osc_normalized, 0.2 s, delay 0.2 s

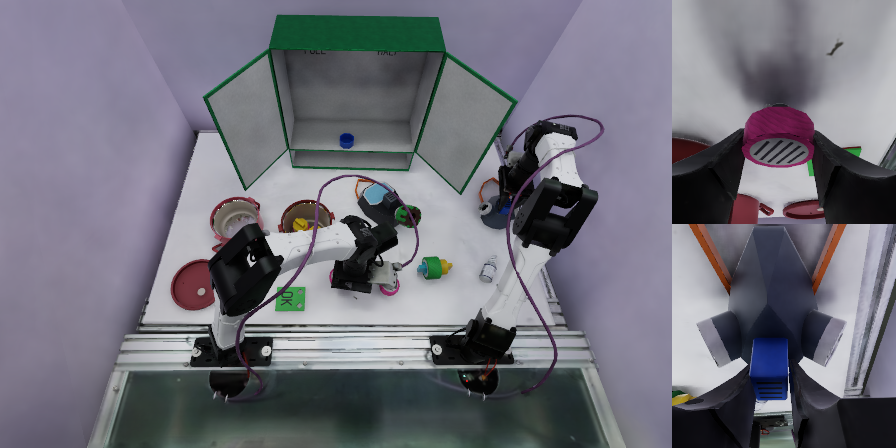R 385 -464 76, -2 1 -100, -19 -98 0, 24. L 182 28 42, -1 0 -100, -99 17 1, 52. Camera -107 37 850, 49 0 -87, -1 -100 0

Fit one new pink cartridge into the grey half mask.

[-0.146, 0.067, 0.154, -0.019, 0.001, 0.073, 1.00, 0.022, 0.022, 0.185, -0.105, 0.096, 0.284, 0.73]
